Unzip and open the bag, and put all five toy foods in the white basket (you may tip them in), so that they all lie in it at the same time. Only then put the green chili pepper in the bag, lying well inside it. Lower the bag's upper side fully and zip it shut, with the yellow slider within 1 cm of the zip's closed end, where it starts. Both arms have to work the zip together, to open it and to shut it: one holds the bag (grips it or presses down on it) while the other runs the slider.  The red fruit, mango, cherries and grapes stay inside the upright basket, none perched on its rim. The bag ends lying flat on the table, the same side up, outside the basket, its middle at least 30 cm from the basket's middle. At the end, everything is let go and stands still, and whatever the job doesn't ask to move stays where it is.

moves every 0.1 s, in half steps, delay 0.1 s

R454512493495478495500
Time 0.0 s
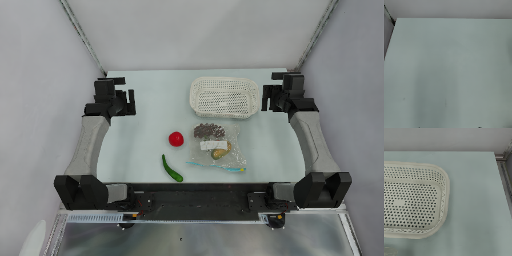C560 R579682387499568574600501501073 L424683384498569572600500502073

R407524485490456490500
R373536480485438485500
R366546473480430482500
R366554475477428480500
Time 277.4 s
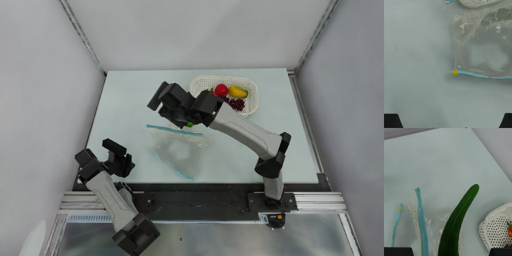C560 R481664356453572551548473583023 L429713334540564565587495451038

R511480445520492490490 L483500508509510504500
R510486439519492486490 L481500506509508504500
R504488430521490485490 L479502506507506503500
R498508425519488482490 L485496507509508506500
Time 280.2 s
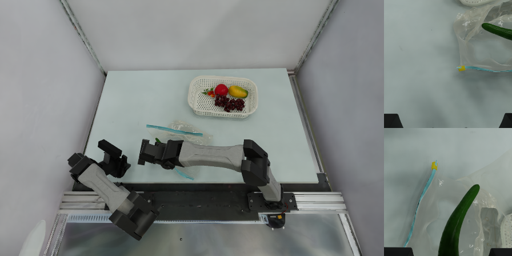C560 R476708344478582553521451585023 L424714335541562566585499448038

R520510506
R517504503
R516502499
R516502497
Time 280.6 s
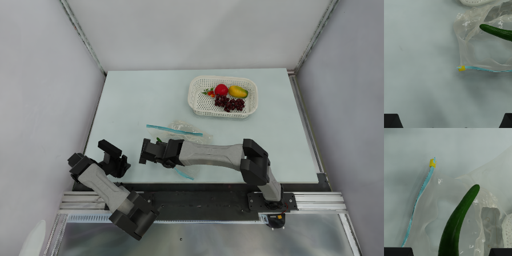C560 R477709345478582553521451585023 L424714335541562566585499448038

R516502499
R514498499
R508490500
R502484500
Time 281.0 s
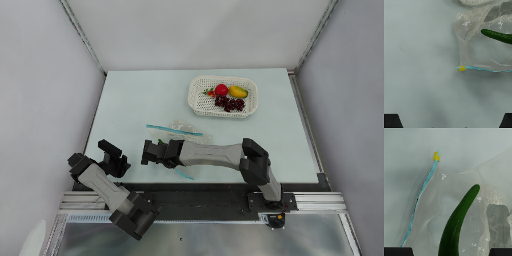C560 R479711344480584551519453586023 L424714335541562566585499448038

R500486500
R500492500
hold
hold
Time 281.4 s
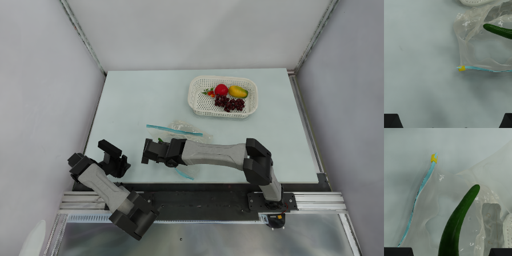C560 R479709344478583551520453586023 L424714335541562566585499448038

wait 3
R502526510
R506550519
R514570528
R518572529499500494490
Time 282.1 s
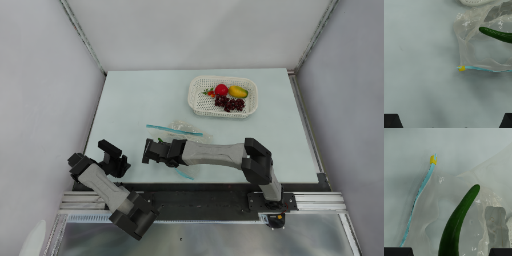C560 R478713346476582551521453585023 L424714335541562566585499448038

R512552518499498494490
R509548514498498492490
R505550513499496494490
R506548511499498494490
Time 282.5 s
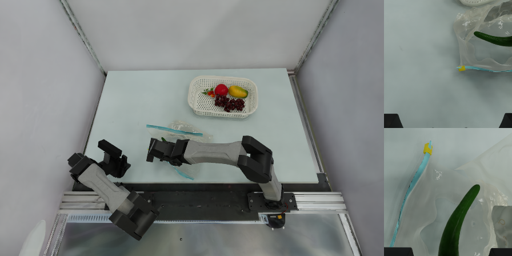C560 R479719351475582552522452585023 L424714335541562566585499448038

R512552510498498490490
R508550509498498490490
R506550507496498491490
R507548505496500491490
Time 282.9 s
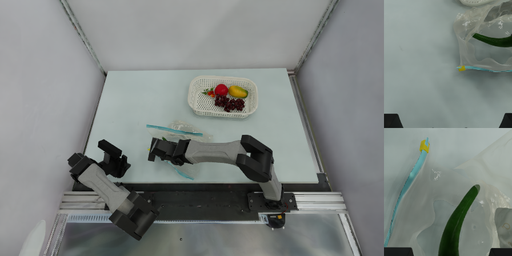C560 R480722352475581552522452585023 L424714335541562566585499448038

R509552504496500489490
R509554504498500488490
R509556504498498488490
R509556504498498488490
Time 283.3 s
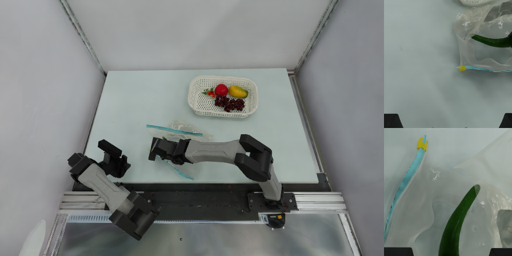C560 R480724353475581552522452585023 L424714335541562566585499448038

R511552504496500489490
R509546502496500491490
R508542500496500491490
R508540498496500491490
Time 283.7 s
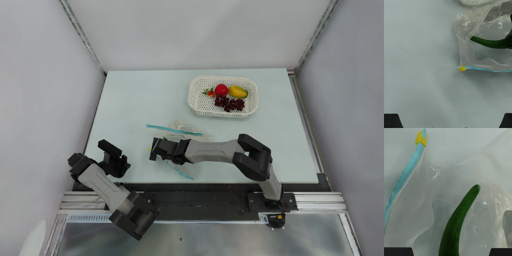C560 R480726354475582552522452585023 L424714335541562566585499448038

R507538496496500491490
R508538498498500490490
R506538499496500491490
R508536498496500491490
R507536496496500491490
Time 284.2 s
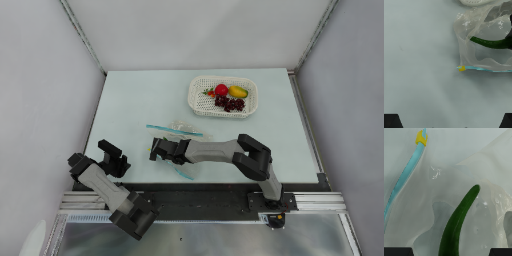C560 R480726354475582552521452585023 L424714335541562566585499448038

R505534497496500493490
R505532497496500493490
R507534496496500493490
R507532496496500493490
R507532494496500493490
R507528494496500493490
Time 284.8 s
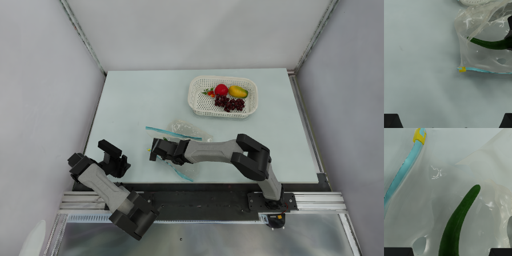C560 R481730354478583552519452586023 L424714335541562566585499448038

R502506498
R502506498
R502504498
R502504498
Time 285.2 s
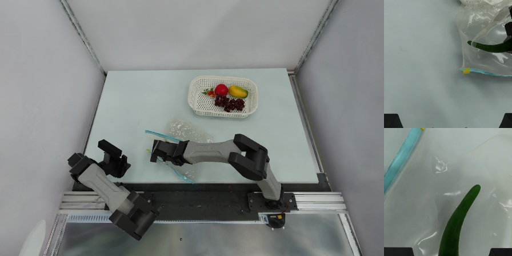C560 R481730354478583551519452586023 L424714335541562566585499448038

R502504498
R502504498
R502504498
R502504498
R502504498
R502504498
R502504498498500498514
R502504498498500498514
R500504498498500500513
R497506496
R497506496
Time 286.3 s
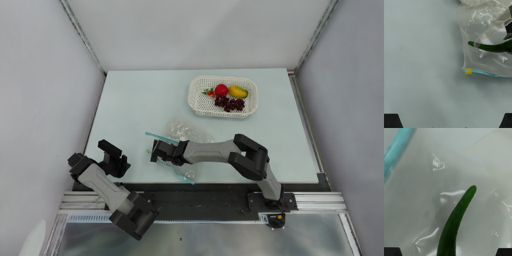C560 R482730355479582553519451585033 L424714335541562566585499448038

R497506496
R497506496
R497506495
R496494489
R494480483
R493464475
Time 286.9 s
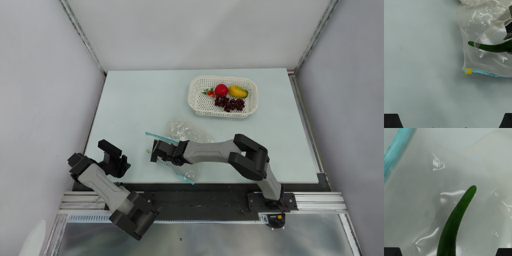C560 R482730354480583552519451585033 L424714335541562566585499448038

R488444470
R475414458502500510500
R465386448505498515500
R456364446506498521500
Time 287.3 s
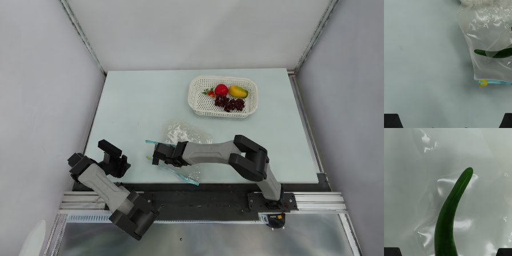C560 R486729348488587548514454588034 L424714335541562566585499448038

R457348450509500525500
R459364472510504529500
R461356471512504530500
R470350465512504528500
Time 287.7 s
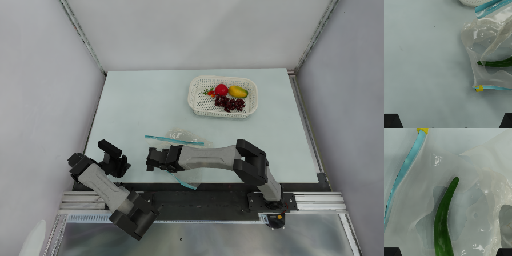C560 R484719340489588547513455588034 L424714335541562566585499448038

R471366471512502528500
R468388484511502530500
R479406498510502527500
R486416503509502525500
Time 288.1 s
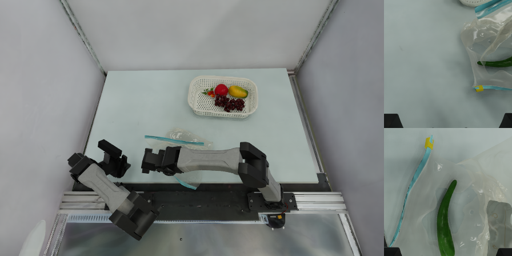C560 R482713337487587547514454588034 L424714335541562566585499448038

R486416503509502523500
R486418503509500523500
R486422503509500523500
R490440500508500517500
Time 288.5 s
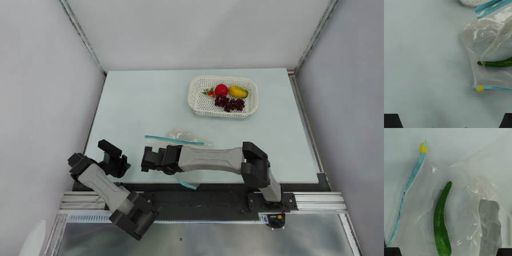C560 R481707337482585550518453586034 L424714335541562566585499448038

R492466500504500509500
R497494496
R504510497
R504510497
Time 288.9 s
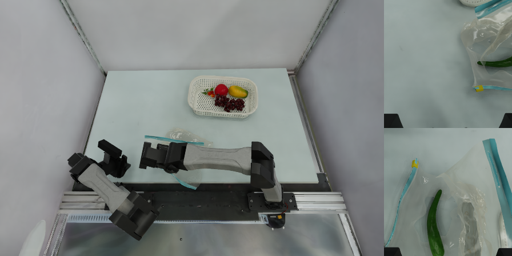C560 R480701337478583552521452585034 L424714335541562566585499448038

R504510499
R504510499
R504510499
R504510499
R502510500
R502510500
R502510500
R499526467490504510493
R497542435481510525493
R495550407473514536486
R490534396469518547500
R488524396466522552487
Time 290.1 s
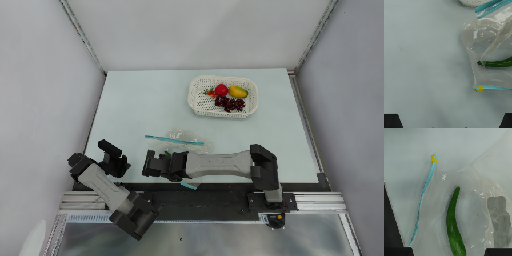C560 R479712326470584546530462588012 L424714335541562566585499448038

R489526398466524552500
R492536416468522543493
R496546431473518534500
R500550459480512521500
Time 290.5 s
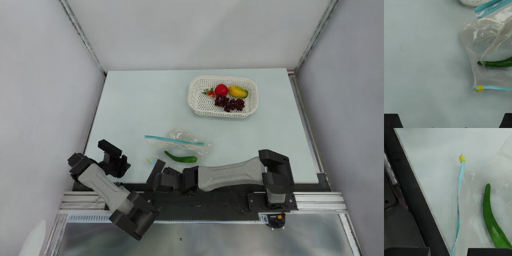C560 R477718314455580539543481588004 L424714335541562566585499448038

R501552477488508511507
R498548492493504508505
R498552500495502505505
R504544509496500499505
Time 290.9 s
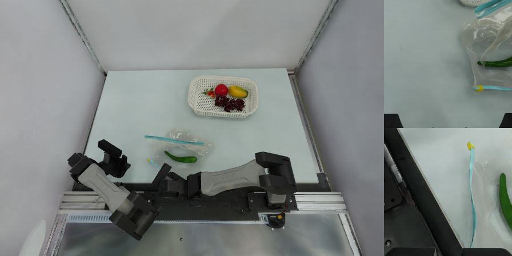C560 R477726311450578537549490587003 L424714335541562566585499448038

R508536517
R505524525
R504516536
R505516542
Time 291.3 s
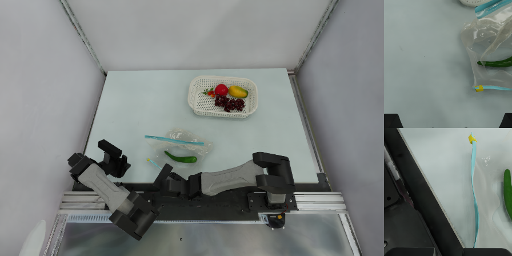C560 R478728313450579536549491587004 L424714335541562566585499448038

R505514542
R503512542
R503512542
R503512544
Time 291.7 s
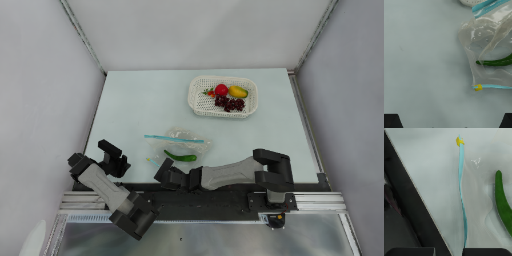C560 R478729318451579536550491586004 L424714335541562566585499448038

R503514544
R503514542
R503514542
R503514542
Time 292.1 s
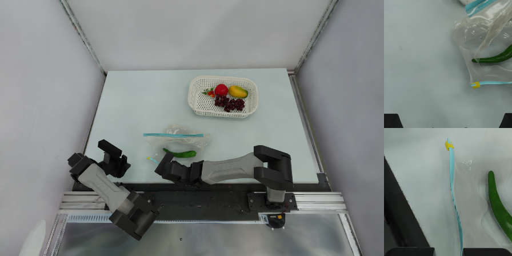C560 R478728324451579536550492586004 L424714335541562566585499448038

R501514545
R499502516
R498488488
R512456469500496500512
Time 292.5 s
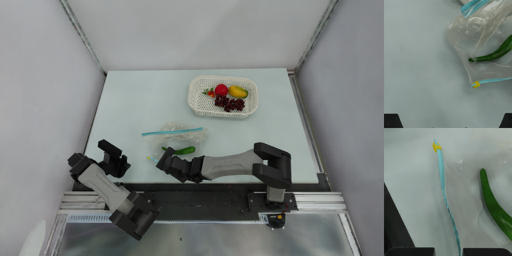C560 R480729327453581536550491586004 L424714335541562566585499448038

R521422463501498504512
R525384464502500512518
R526364470504502518511
R527364472504504518519
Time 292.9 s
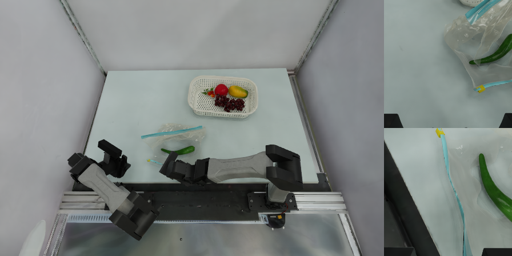C560 R489720320457584533546489588030 L424714335541562566585499448038

R525366472504504518510
R505402485504504518507
R487434497504504518500
R485464505502504512500
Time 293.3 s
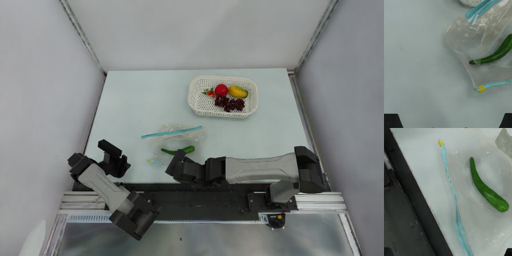C560 R493706316454582534547490588040 L424714335541562566585499448038

R489476504502502508500
R487474505502502510500
R487474505502502510500
R488476502502502508500
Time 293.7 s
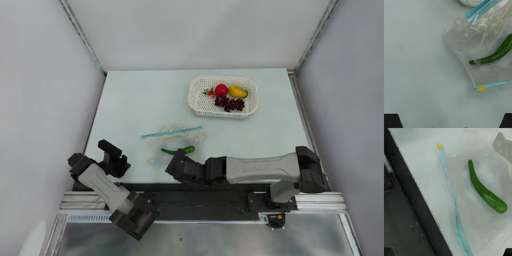C560 R493706316454582535547490587040 L424714335541562566585499448038

R490480502502502508500
R494486501
R498494500
hold
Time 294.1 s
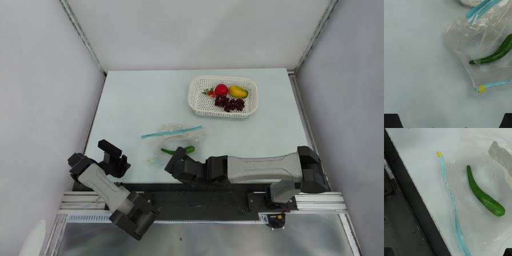C560 R492703317452580536549490587040 L424714335541562566585499448038

hold
hold
L500500500500500500491
L500500500500500500491
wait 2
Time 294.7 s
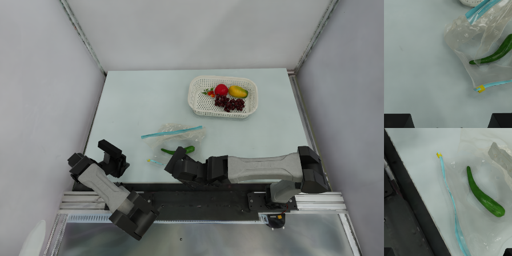C560 R492703317451580536549491587040 L424714335541562566585499448030

hold
hold
hold
R500500500500500500535 L527504502498508500509
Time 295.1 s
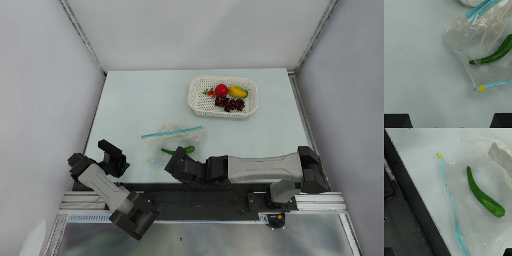C560 R492703317451580536549491587040 L424714335541562566585499448029

R502500500500500500535 L556508505496518501509
R502500500500500500521 L578516500491520498505
L587530488481514490500
R500474510 L571536477478508490492
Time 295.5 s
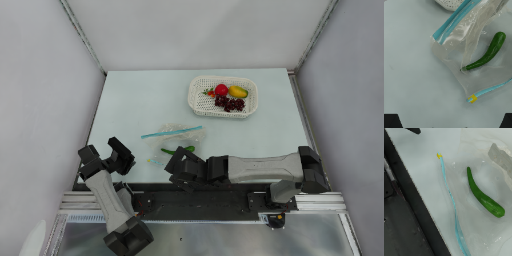C560 R492703317451579536549491587075 L434712338549562562573511432038

R499446523 L551538471478502494492
R492422532500498500500 L535538474484504501500
R492446528 L519532482488500502500
R496454529 L516532480491504506489
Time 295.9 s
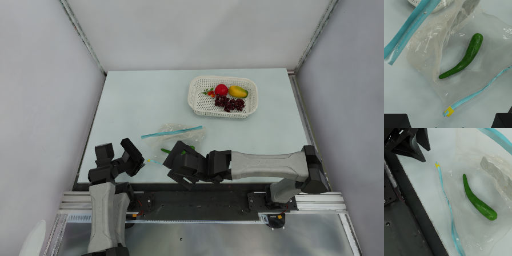C560 R491693319449578537550492586074 L442714336553564556567508426030

R504458530498494492500 L518534480496508511490
R498440537499494494500 L524536477499516513500
R492464530499494494500 L511532483496506509500
R492474530498494490500 L509532484498506511488
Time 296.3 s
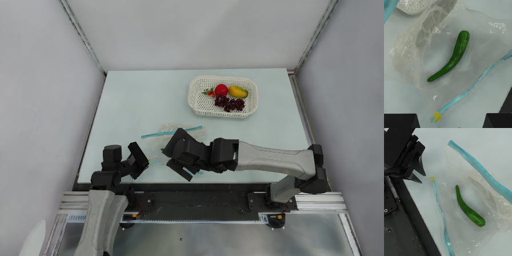C560 R491680323447576537550492586074 L446716333555565552559513420021

R495478536497494486500 L515534485501512514490
R491466545498494488500 L519536482501516516500
R487458556499494494500 L512540489499510515500
R487462562501492496500 L508542498501506514500
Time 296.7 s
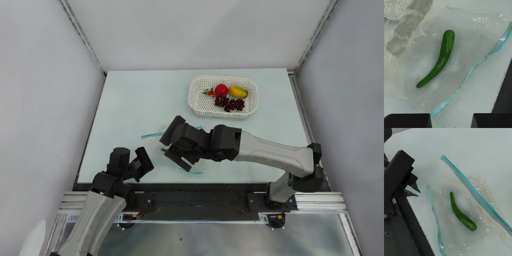C560 R490669329447576538549492587074 L451718331557567548547521414008

R486474560501492494500 L506542501499502513500
R487486566503490493500 L501542506496500509500
R485490573504488497500 L497542513493496508500
R485496575504488497500 L497542513491496506500
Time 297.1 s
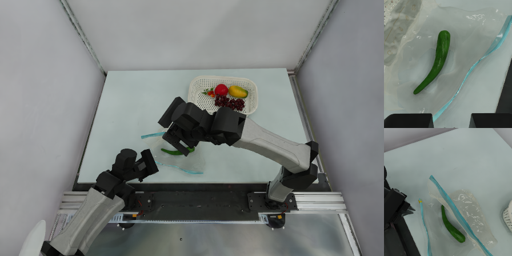C560 R489661338444573540550491586074 L453720333557567548543525414008

R482498579504488499500 L494538511491498506500
R477502583504486499500 L492532510493500504500
R478506588506486501500 L493528508493502504500
R477512593506486501500 L497526507492506502500
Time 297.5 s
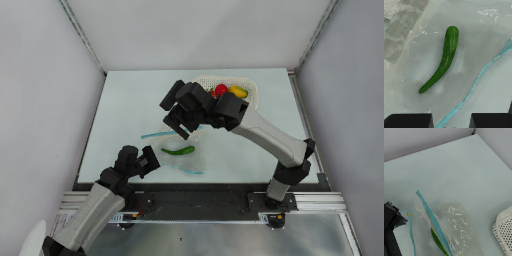C560 R487655351440568542549490587074 L452722337554568550546525415008

R479516592506486501500 L500524508492506502500
R479518586504488501500 L502522508494506501500
R479530586504486501500 L502518512496508499500
R478540588505486503500 L501514516496506499500
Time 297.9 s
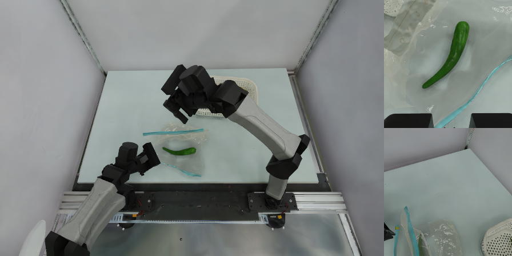C560 R485653365435562544547488587074 L451724340553569549546525415008

R483546573502488500500 L502514510496506499500
R487576566493488487500 L504510511498508498500
R485604566485488477500 L504504518500508498500
R483606567483490477500 L503504516498506498500
